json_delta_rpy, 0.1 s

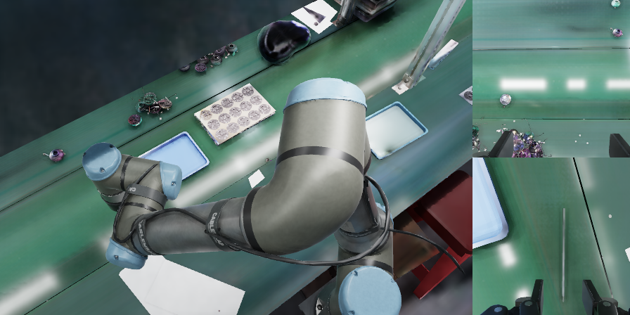R 509 -15 54, 0 0 -100, -95 30 0, 40. L 380 376 443, 50 0 -87, -2 -100 -1, 88. Camera 35 -21 1023, 41 -29 -86, -57 -82 0

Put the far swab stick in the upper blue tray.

{"right": {"position": {"x": -0.4, "y": -0.9, "z": -1.9}, "grip": 0.46}}
